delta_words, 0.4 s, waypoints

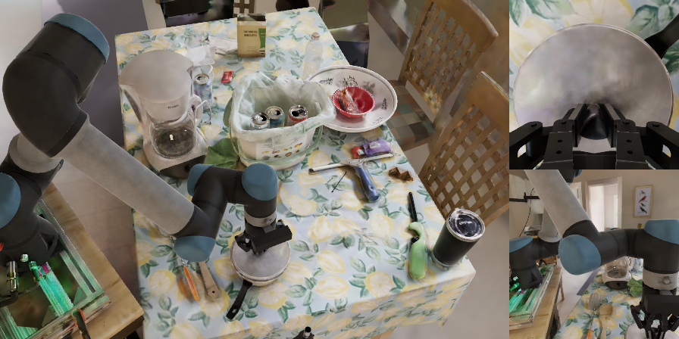R 16 1046 586, 1 100 0, -92 1 -39, 18. Camera 1141, 0 78 63, 100 0 0

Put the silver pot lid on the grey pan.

R left 5 down 6 away 1 tipleft 1 close 18
